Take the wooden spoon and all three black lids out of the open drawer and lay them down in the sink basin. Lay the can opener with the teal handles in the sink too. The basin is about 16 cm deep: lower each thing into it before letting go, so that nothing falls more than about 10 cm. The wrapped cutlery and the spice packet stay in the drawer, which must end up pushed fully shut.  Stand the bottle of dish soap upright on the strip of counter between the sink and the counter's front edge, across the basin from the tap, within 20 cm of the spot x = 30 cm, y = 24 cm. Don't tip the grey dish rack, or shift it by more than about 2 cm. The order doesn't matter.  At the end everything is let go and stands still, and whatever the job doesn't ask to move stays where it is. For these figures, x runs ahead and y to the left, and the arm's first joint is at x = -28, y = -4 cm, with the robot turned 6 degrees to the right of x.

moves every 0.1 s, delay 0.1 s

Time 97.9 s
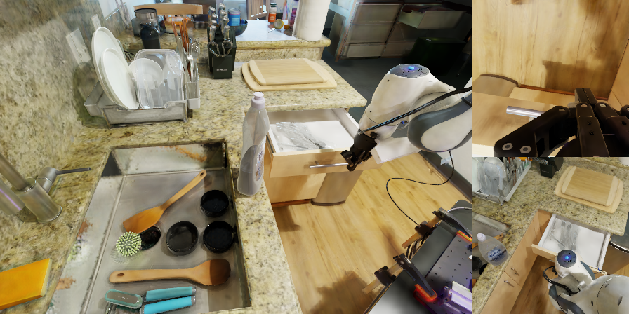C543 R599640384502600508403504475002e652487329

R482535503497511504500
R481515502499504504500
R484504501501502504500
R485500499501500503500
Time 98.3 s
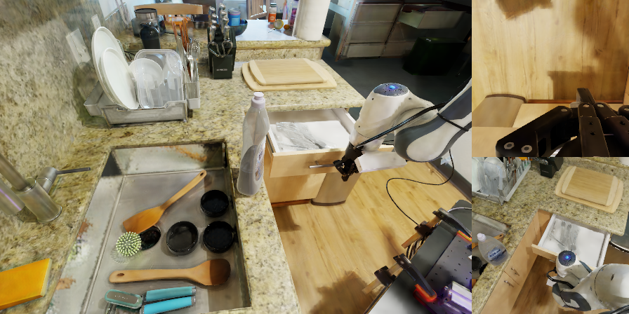C543 R598652385503600504401503488000e649495340

R487500497501500503500
R489501497
R493502497
R497502498
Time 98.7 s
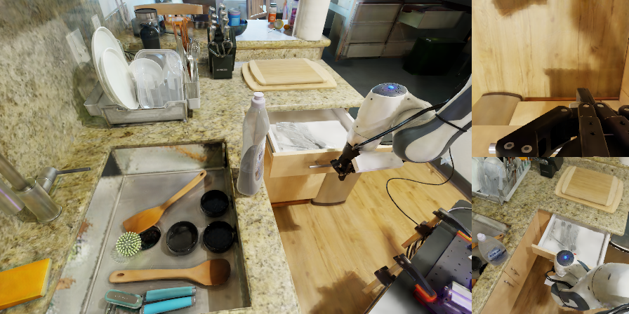C543 R595651385501600506401501488000e648495340

R500502499
R501502499
hold
hold
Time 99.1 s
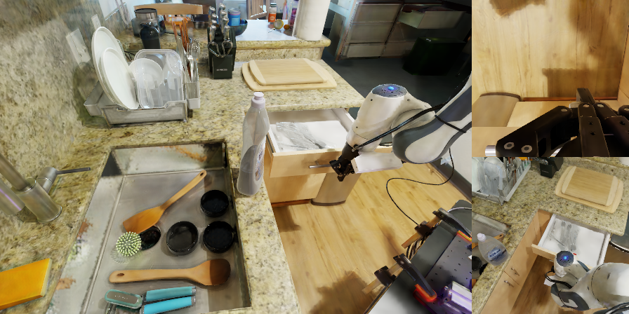C543 R595652385500600506401501488000e648496340

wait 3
R499499509
R498499518
R497500527501500500500
R498501531
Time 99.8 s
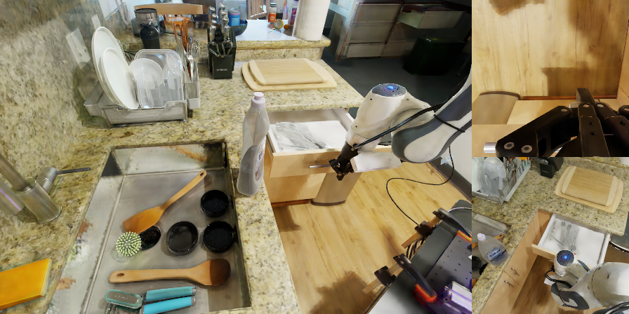C543 R594652387499600507401500488000e648496341

R499503534501499500500
R499504535
R499504541502498499500
R498503549503498499500
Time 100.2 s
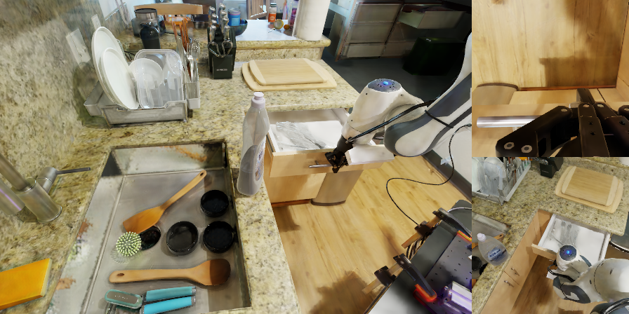C543 R593652395498600509401499489000e648498343

R496502561505499499500
R495501568506499499500
R495502572508499498500
R495502573510498498500
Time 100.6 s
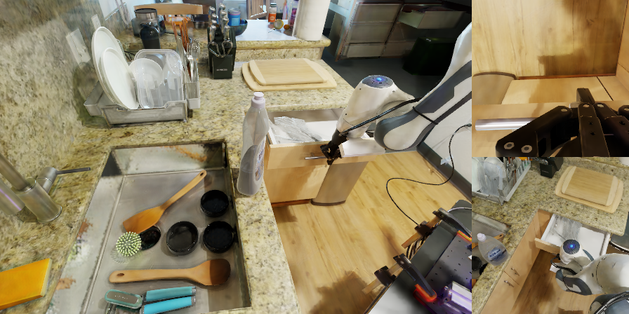C543 R591652408496599513401498489000e647503347

R495502573512498498500
R494502572514498499500
R492501572515499500500
R491501573515500501500
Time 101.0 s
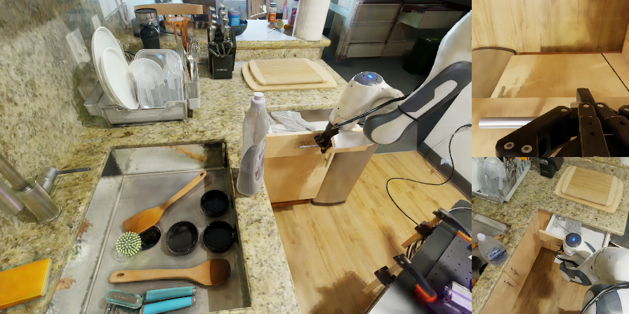C543 R590653427497597526401500487000e643509351

R490501573517500502500
R489501574518500502500
R490501568518501502500
R490500562517501502500
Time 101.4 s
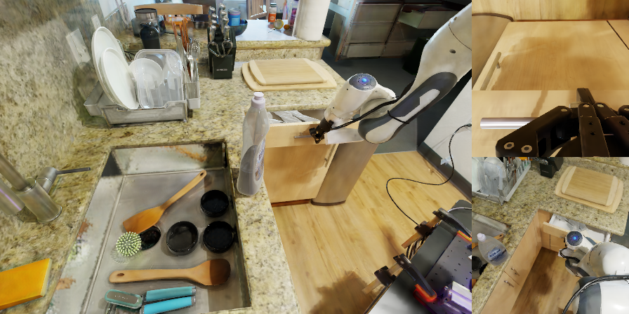C543 R589653442495592538401500487000e637515353

R490499555516500502500
R490498550515500502500
R490498548514500502500
R490497547514500502500
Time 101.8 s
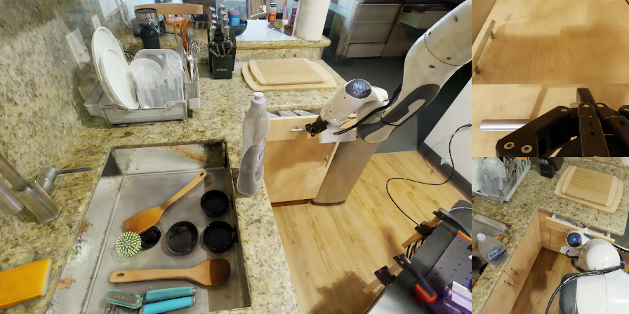C543 R587654455494586551401500487000e627524354

R491497542512500501500
R491497538511500501500
R492497533509500501500
R492496530508500501500
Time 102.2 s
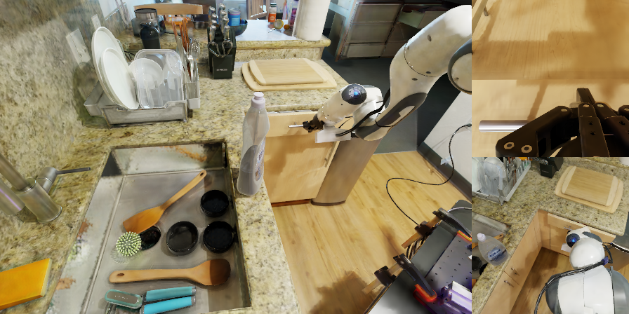C543 R586655462493581558401501488000e620530353

R493496529508500502500
R494495528507500502500
R494495528507500502500
R495494528507500501500
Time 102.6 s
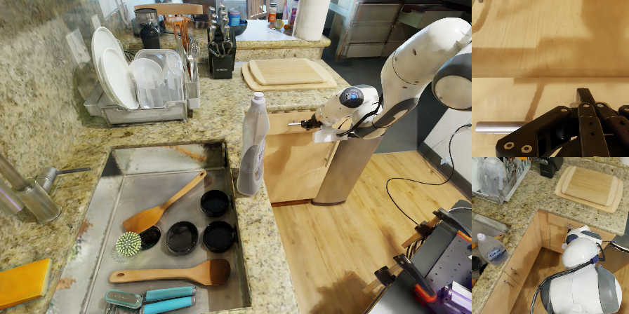C543 R585655466493578562401501487000e616535352

R495494524506500501500
R496494520505501501500
R496494516504501502500
R497494514503501502500
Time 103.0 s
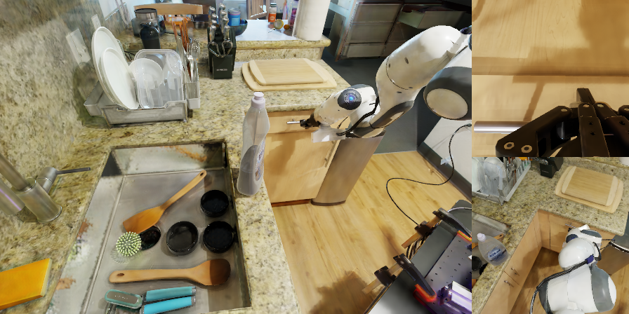C543 R585655469493576564401502487000e615539352

R497494513502501502500
R498493513502501502500
R498493512502501502500
R499494511
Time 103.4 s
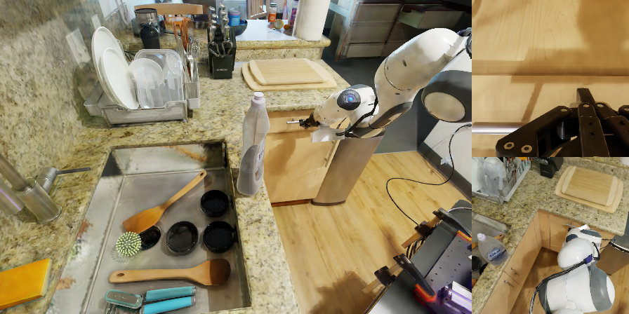C543 R584655470492576565401501487000e614540352

R499494508
R500494506
R501495503
R502497501
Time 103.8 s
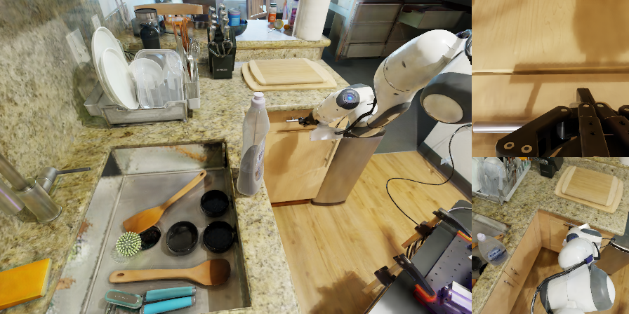C543 R583654473492575566401500488000e615541353

R502498500
R502498500
R502498500
R502498500
R502498500
R502498500
R502498500
R502498500
R502498500
R501498503
R501498506
R501498506
R502497506
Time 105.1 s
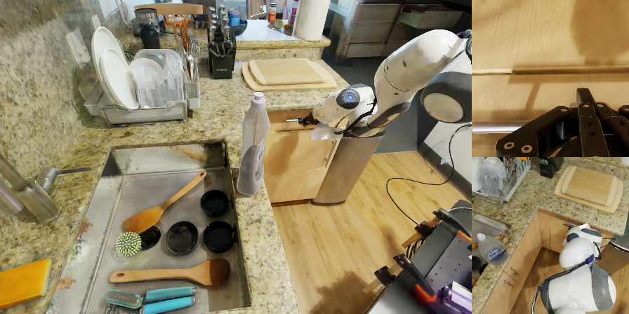C543 R583655473490575566401499487000e616541353

R502496505
R503495504
R503495504
R503495504
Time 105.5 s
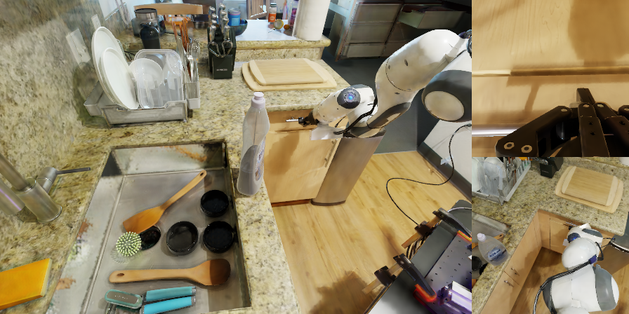C543 R583655473490575565401498487000e616541354

R503495504
R503495504
R503495504
R503495504
R503495504
R503495504
R503495504
R504493490
R506491476
R508482461498501498518
R509476448495503497518
R514478445489505498540
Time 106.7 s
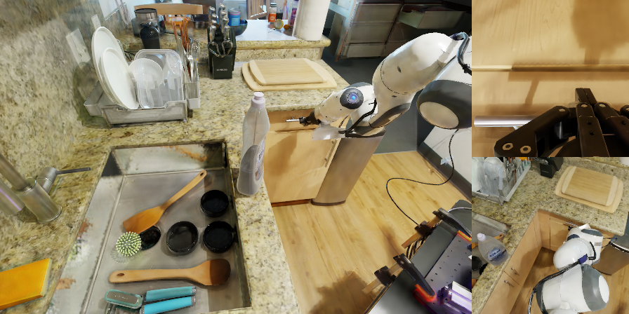C543 R583652470489574566401500484008e612540350

R515469446487504498540
R519465443483503497539
R514462444484499497530
R512459437482497496540
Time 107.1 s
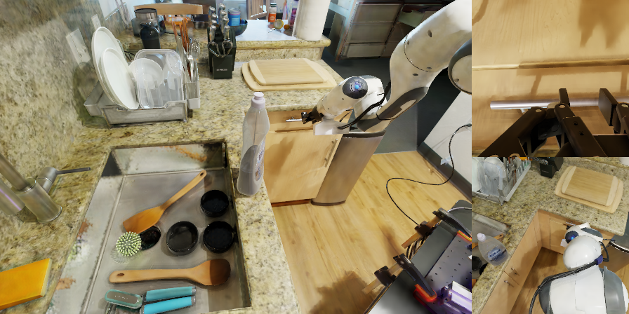C543 R584643465492578562401498490042e620525350

R509462428481497495540
R505480432483497494534
R503495439487496494526
R503508448491496495517
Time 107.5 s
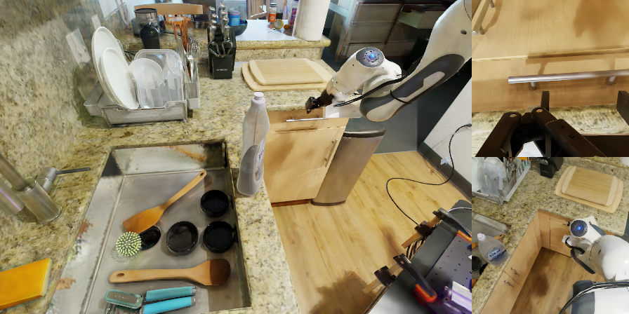C543 R586627458492585552401497491080e637508349

R503516456492497495509
R502517462493497496500
R501515466494497496500
R502512470495498496500
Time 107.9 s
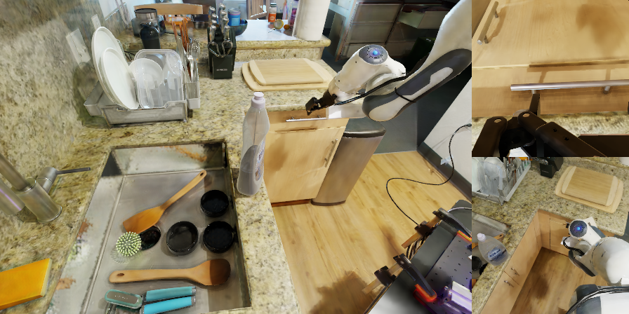C543 R586629453492586550401498489089e639505347

R503509476496499497500
R504506484498500498500
R503504491
R502502497
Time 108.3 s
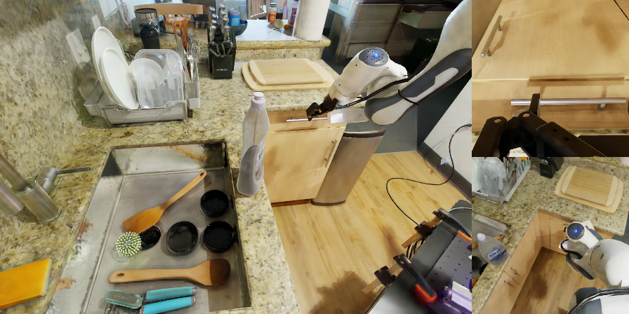C543 R587631447494588546401500488089e639503345

hold
R499501503
R499501504
R498500503
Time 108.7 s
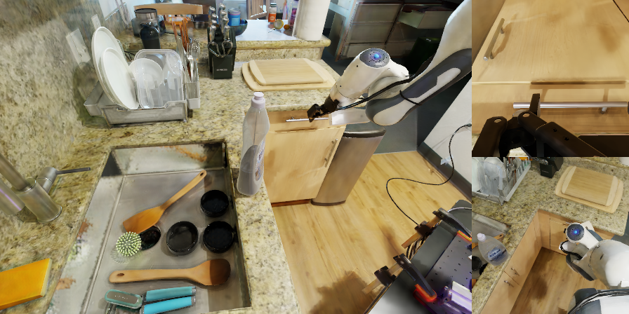C543 R588631446495589546401501487089e639503345

R498500503
R498500503
R498500503
R498500503
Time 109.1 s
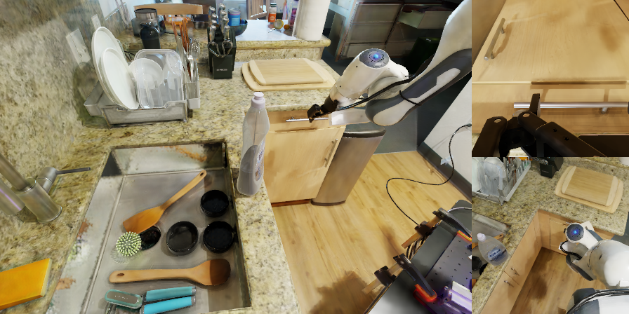C543 R588631446495588546401501488089e638503345

R498500503
R498501502
R498502502
R499502501
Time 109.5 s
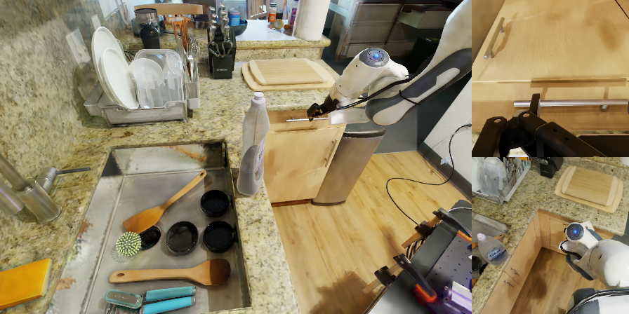C543 R587631446495588547401500489089e638503345

R499502501
R499502501
R499502501
R499502501
R499502501
R499502501
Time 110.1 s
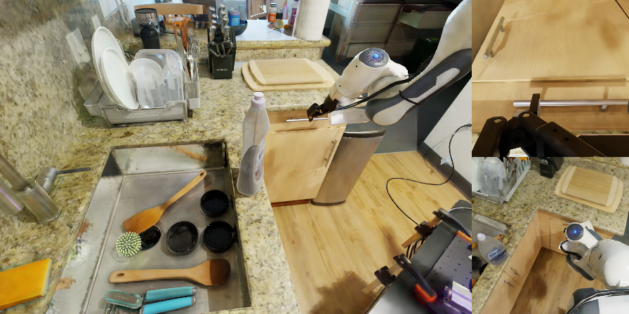C543 R587631446495588547401500488089e638503345

hold
hold
hold
hold
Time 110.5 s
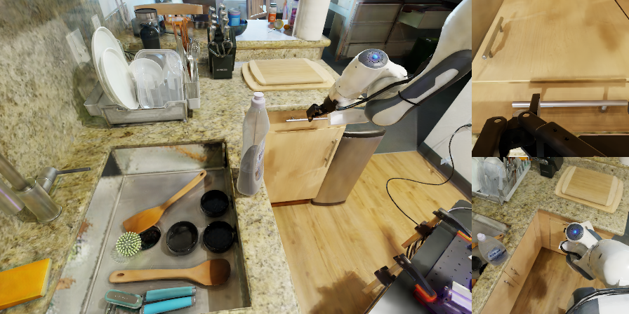C543 R587631447494588547401500488089e638503345

hold
hold
hold
hold
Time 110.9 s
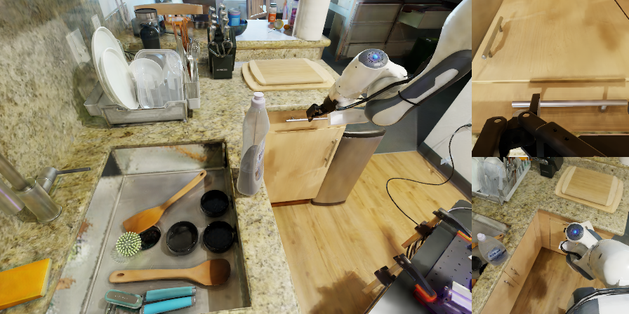C543 R587631447494588547401500488089e638503345

hold
hold
hold
hold
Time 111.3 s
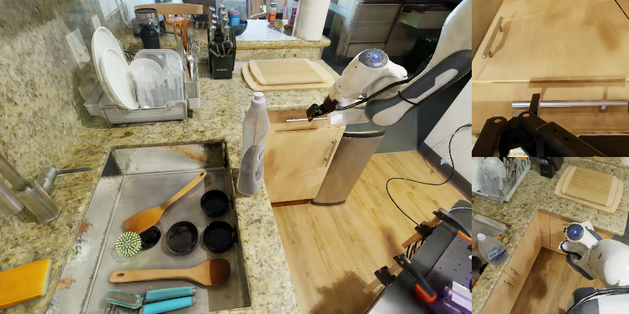C543 R587631447494588547401500488089e638503345

hold
hold
hold
hold
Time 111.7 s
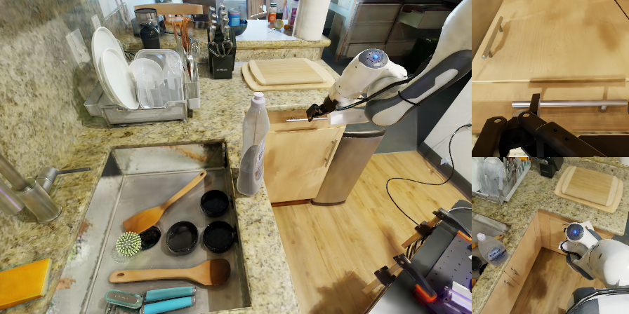C543 R587631447494588547401500488089e638503345

done
